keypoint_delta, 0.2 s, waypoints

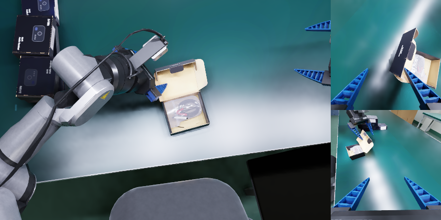R 338 890 337, -71 64 29, 28 -12 95, 100. L -37 962 309, 45 82 36, 62 0 -78, 101. Camera 1037, 0 98 21, 100 0 0

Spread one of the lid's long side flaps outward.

R500500500499501496502499504 L472505495503500497497501503
